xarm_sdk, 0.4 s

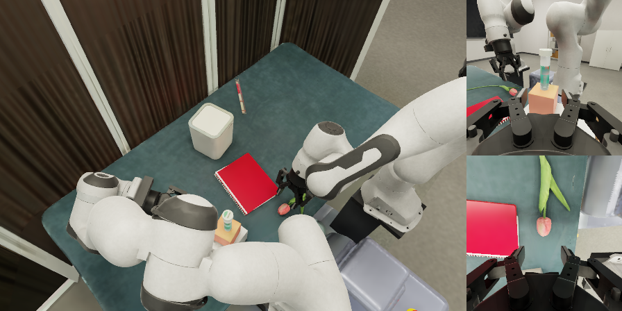R 206 57 110, 1 31 -95, -100 4 0, 58. L 347 347 201, -81 -56 -18, -57 82 1, 56. Camera 1 499 1107, 39 -36 -85, -68 -74 0
right.set_servo_cartesian([205.6, 56.5, 110.2, -179.9, 18.0, -92.1])
right.set_gripper_position(576)
left.set_servo_cartesian([347.1, 347.1, 201.4, 175.9, -79.7, -141.3])
left.set_gripper_position(559)

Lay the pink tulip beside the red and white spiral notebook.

finish()
